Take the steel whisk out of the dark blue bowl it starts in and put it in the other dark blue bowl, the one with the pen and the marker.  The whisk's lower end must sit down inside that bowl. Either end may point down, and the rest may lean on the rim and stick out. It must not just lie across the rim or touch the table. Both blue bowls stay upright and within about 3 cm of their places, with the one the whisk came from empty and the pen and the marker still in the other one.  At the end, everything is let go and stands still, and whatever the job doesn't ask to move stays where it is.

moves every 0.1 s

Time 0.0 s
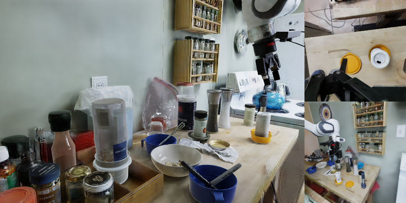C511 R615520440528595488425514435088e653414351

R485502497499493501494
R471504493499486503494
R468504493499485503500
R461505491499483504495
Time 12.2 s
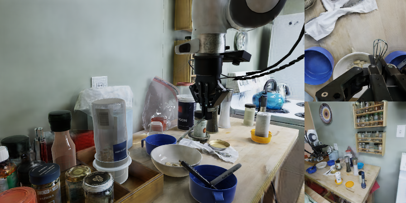C511 R537538384504600501548499412009e635413361

R499497486499502505491
R498497489499501505491
R497497491498501505491
R496497493498501505491
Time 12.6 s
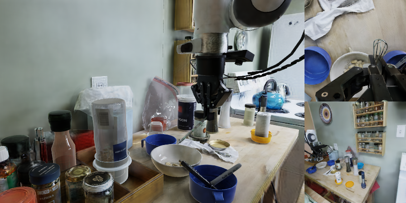C511 R538538383504600501548499412009e636412361

R495498494498501505491
R495498494499501505491
R495498494499501505491
R497498496499501504491
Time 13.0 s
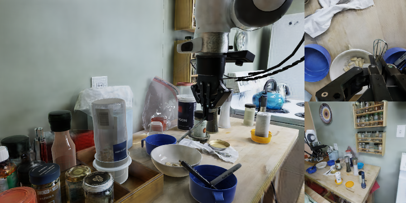C511 R537538381502600500547500412009e637412360

R499498498
hold
R500499502
R500500502
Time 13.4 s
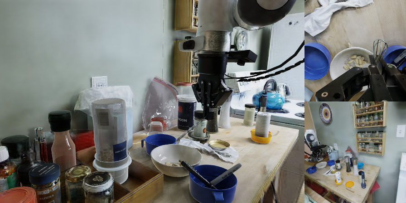C511 R537537381500600500546500411009e638412359

hold
hold
hold
hold
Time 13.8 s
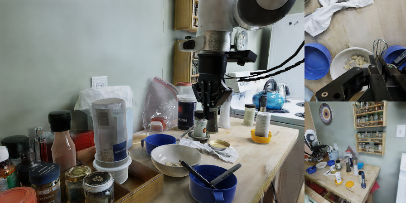C511 R537537381500600500546500411009e638412359

R506502486500505499491
R512502473500512498491
R514502469500515498491
R519500463501519497491
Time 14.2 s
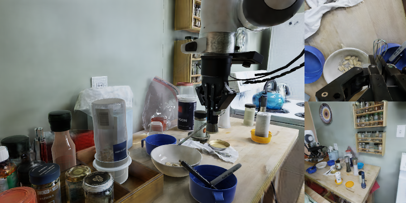C511 R539539375501600499539499408009e639412358

R522499460501521497491
R522498464501519497491
R524497462502520497491
R525497461502522497491
